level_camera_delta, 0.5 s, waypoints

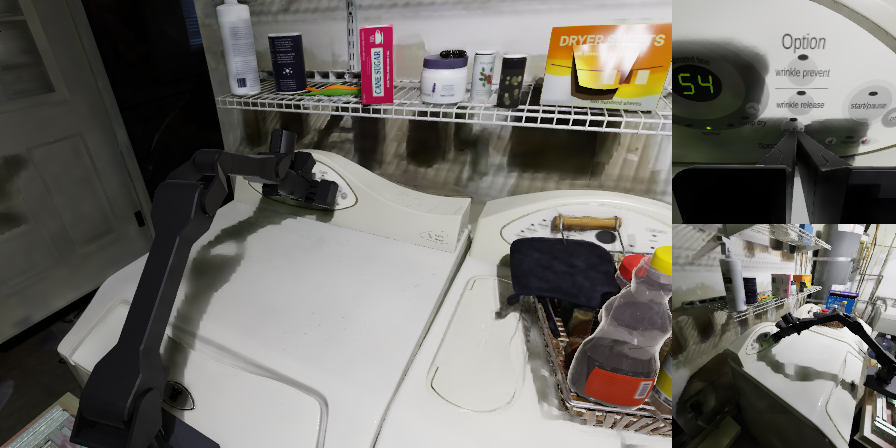R -83 446 892, 39 62 68, 87 0 -49, 0. Camera 517, -3 51 86, 100 6 0

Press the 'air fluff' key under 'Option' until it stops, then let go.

R503505506500499500500
